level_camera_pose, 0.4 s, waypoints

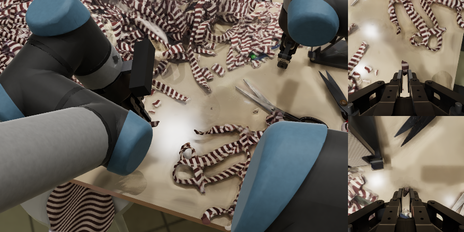R 244 740 603, 0 100 0, -40 0 -91, 10. L -59 685 413, 35 94 -2, -5 0 -100, 8. Camera 768, 0 85 52, 100 0 0
R561685401500600500460500409010 L485671353535594498495500400008

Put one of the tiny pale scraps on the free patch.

R561686400500600500460500409025 L489668359553585503506500400000
